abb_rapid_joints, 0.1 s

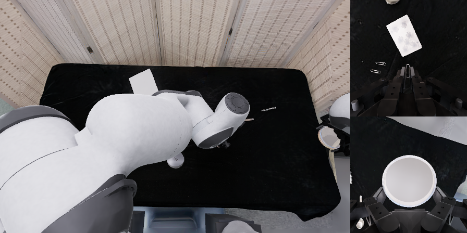R joints -15 -7 -25 -142 -5 135 -9, 358 -542 205, 0 0 -100, -95 -32 0, 81. L joints -28 21 -19 -126 12 144 -56, 371 -151 94, -1 3 -100, -71 -70 -1, 7. Camera 133 -9 861, 41 2 -91, 4 -100 -1
T_ROB_R: MoveAbsJ [-14.9,-7.0,-24.6,-141.9,-4.6,135.2,-9.2], vmax, fine, tool0;
T_ROB_R: g_MoveTo 81.1;
T_ROB_L: MoveAbsJ [-27.8,20.5,-19.4,-126.4,12.2,143.6,-55.7], vmax, fine, tool0;
T_ROB_L: g_MoveTo 7.1;

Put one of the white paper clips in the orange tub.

T_ROB_R: g_MoveTo 42.0;
T_ROB_L: MoveAbsJ [-25.4,16.3,-20.7,-132.1,9.5,146.0,-52.3], vmax, fine, tool0;
T_ROB_L: g_MoveTo 0.0;
